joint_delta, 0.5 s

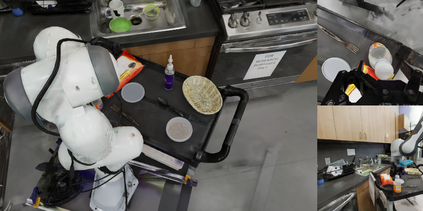R joints 26 -12 9 -160 3 148 22, 307 213 115, -1 -1 -100, -17 98 -1, 88. Camera -230 -234 1078, 49 12 -86, 24 -97 0

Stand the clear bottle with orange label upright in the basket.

R497529503488488548516500
